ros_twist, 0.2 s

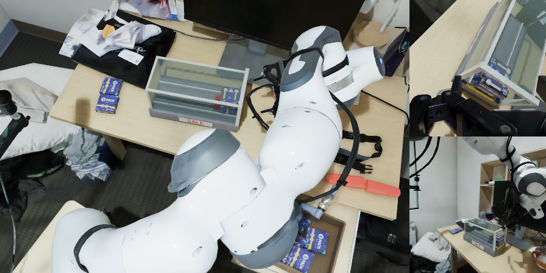R 611 -140 249, -7 68 -73, 71 55 44, 88. Camera 49 -212 1122, 39 17 -90, 40 -92 0

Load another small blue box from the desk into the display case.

twist: {linear: {x: -0.043, y: 0.102, z: 0.027}, angular: {x: -0.21, y: -0.29, z: 0.26}}
gripper: {position: 0.088}
